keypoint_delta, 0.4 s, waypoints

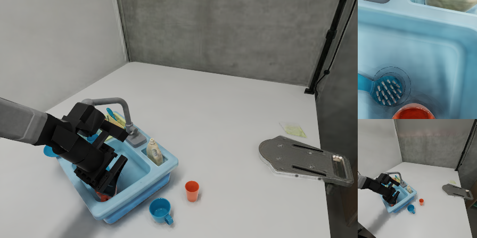R -223 482 370, 26 91 33, 80 -1 -60, 65. Camera 565, -2 58 82, 100 4 0

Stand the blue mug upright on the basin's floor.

R542432468476481530506489548
